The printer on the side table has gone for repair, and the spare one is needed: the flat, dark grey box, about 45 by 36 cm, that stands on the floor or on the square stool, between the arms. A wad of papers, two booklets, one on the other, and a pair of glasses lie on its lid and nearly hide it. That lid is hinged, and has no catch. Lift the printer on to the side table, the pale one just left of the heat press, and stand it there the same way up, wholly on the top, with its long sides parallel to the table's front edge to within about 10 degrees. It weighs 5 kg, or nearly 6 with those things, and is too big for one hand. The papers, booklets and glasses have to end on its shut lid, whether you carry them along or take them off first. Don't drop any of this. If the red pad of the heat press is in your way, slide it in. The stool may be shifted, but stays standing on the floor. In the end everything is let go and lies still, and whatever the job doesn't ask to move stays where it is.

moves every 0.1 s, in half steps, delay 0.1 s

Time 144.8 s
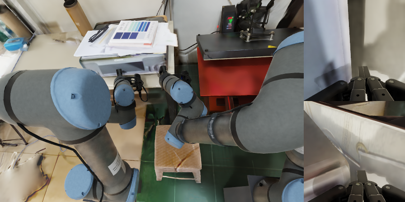C560 R482678389468558575498579438000 L427679391469559575498578438002

R502510496496500500500 L498502498
R502512494 L498504496496500502498
R502510494494500500500 L500502496
R500508494 L500502496496500500498
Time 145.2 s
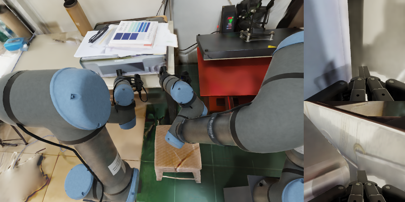C560 R482679389468559574497578437000 L427680391468560574498577436002

R500506494494498498500 L500498496
R500500500500500500500 L500500500500500500498
R500500500 L500500500
L501504512
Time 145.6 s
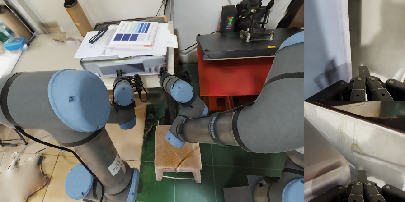C560 R482680389468560573498577436000 L427680390468561573498576435002

L501504520
R500500508 L502502528
R500502508 L502498530
R502504508 L504498530
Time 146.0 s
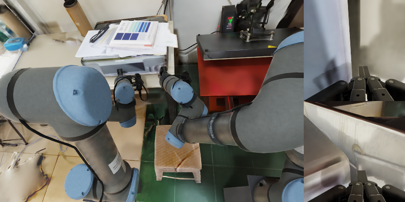C560 R482680389468560574497577436000 L427681393468561573497576435002

R502506500 L504498530
R502506500 L504498532
R500504498 L504496532
R500504498 L504498530
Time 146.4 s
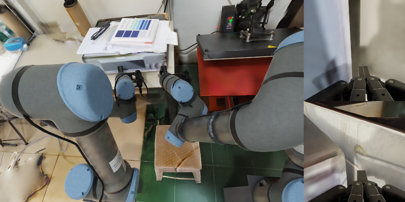C560 R482680390468560574497577436000 L427682398468561573497576435001

R500504498 L504498530
R500504500 L504498530
L504498532
L505496520
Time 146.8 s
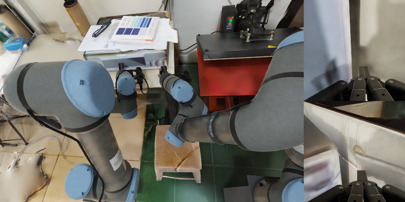C560 R482680390468560574497577436000 L428682403468561573497576435001

L503496512
L502496502
L502496502
L502496502
L502496502
L502496502
L502496502
L502496502
L502496502
L502496502
R500496496 L502496502
R503492490 L502496502
R505484482 L502498502
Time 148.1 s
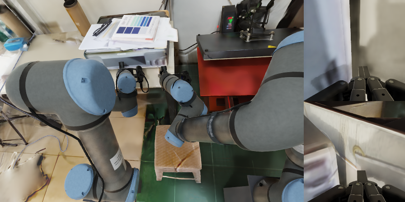C560 R482680390468560574498577436000 L428682405468561573497576435002

R505480476 L502498500
R505480476 L502500500
R505480476
R507478476
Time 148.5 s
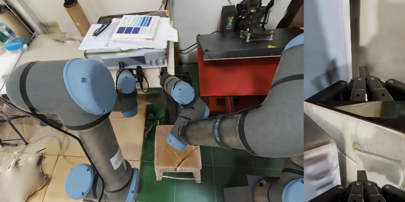C560 R483677386468560574498577436000 L428682405468561573498576436002

R508478474
R508478474 L502502500
R508480474
R508480474 L502502498
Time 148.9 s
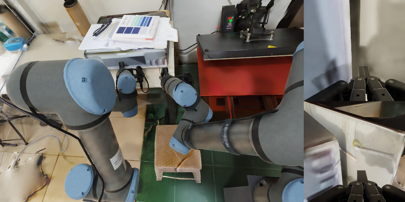C560 R484674382468560574498577436000 L428682405468560573498577436001

R507482476 L502504498
R507484478 L502504498
R507486480 L502504498
R505488482 L502504498
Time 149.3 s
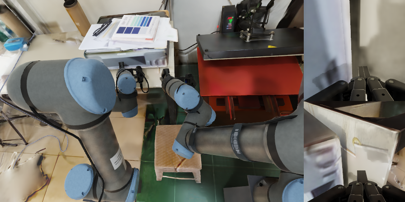C560 R485671378468560574498577436000 L428682405468560573498577436001

R505488484 L502504498
R505490486 L502504498
R505490488 L502504498
R505490488 L502506498
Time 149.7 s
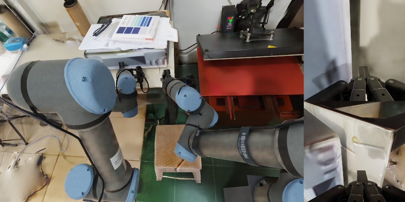C560 R486669375468560574498577436000 L428682405468560573498577436001

R505490490 L502506498
R505492490 L502506498
R502494492 L502506498
R503494490 L502506498
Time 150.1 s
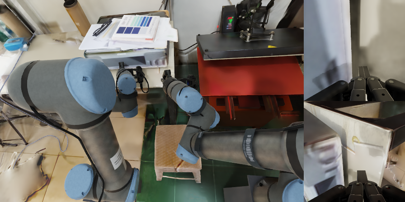C560 R487668373468560574498577436000 L428682405468560574498577436001

R502494492 L502506498
R504494492 L502506498
R502496494 L502506498
R502496494 L502506498
